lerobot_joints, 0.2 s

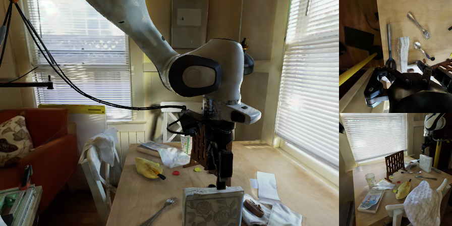R joints -10 18 -3 -119 1 137 8, 570 -131 205, -1 0 -100, 35 94 0, 88. Camera 268 -519 494, 39 89 -23, 92 -39 1
{"j1.pos": -10.0, "j2.pos": 17.8, "j3.pos": -3.1, "j4.pos": -119.1, "j5.pos": 0.9, "j6.pos": 137.1, "j7.pos": 7.8, "grip.pos": 100}

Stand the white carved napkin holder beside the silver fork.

{"j1.pos": -9.9, "j2.pos": 19.0, "j3.pos": -2.9, "j4.pos": -119.7, "j5.pos": 1.1, "j6.pos": 138.9, "j7.pos": 7.8, "grip.pos": 100}
